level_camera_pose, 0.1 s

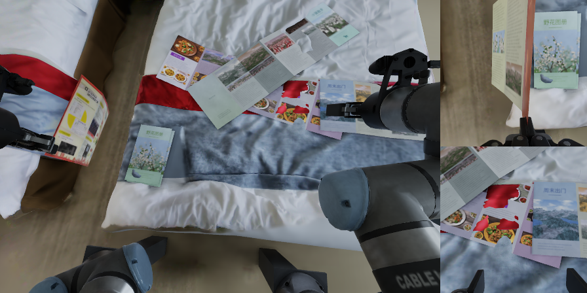R 309 481 233, 2 90 43, 100 0 -5, 84. L -397 425 125, -5 100 1, 98 5 -17, 2. Camera 717, -3 96 28, 100 3 0
R577620308502590543600500495084 L401606281495600501598505483002

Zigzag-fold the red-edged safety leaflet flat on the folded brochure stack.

R578619305504590543600500491087 L400607281494600501598506483000
